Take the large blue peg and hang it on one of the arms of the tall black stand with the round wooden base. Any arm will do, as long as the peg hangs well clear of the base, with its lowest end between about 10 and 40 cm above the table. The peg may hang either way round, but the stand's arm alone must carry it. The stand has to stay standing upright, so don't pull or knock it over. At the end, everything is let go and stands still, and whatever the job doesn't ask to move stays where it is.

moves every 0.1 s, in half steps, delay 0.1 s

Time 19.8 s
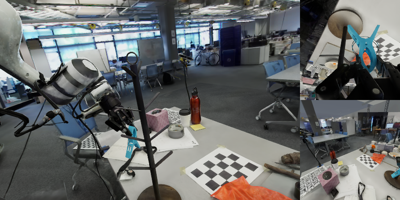C517 R470572381551581472542506591033e386457309

R420440404513454515490
R425422394515450517490
R429408387517446517490
R445412394517446517490
R460422401517448515490
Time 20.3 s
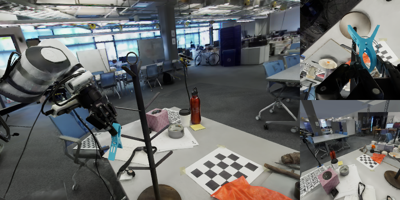C517 R461556363547587489512506599033e367461279

R472458432515464511490
R481488465511478507490
R487512491506488505490
R494522504504492506490
R503522510504496504490
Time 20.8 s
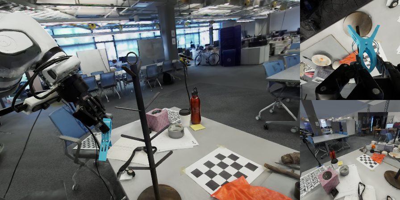C517 R460550353545589499498502600033e358470260

R503518512504496504490
R503516514506496503490e518496499
R501514514506496502490e516496497
R501512514506496502490
R501510514504496500490
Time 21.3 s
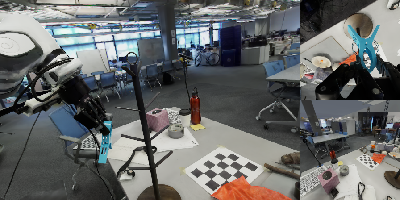C517 R460551352544590500498502600033e359469260

R501508514504496500490
R501508512
R501508508
R500504504
hold
